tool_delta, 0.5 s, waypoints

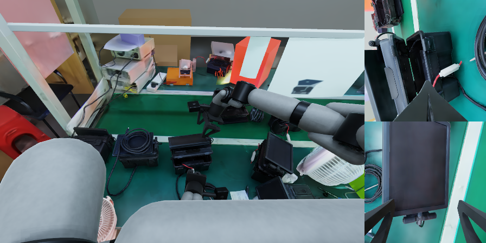R 86 514 455, -42 90 -15, -16 9 98, 79. L 65 597 296, 20 51 84, -11 86 -50, 0. Base. Camera 713, 1 72 70, 100 -1 0

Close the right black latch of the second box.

R483480531500499501501 B500500501
